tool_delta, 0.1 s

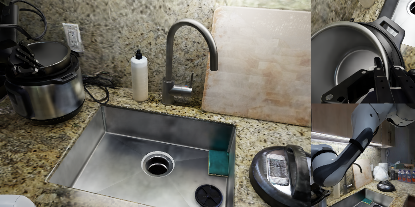R -358 419 754, 52 75 40, 19 35 -92, 11. Camera 787, 0 59 81, 100 0 0

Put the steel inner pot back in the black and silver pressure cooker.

R496502502498500500529
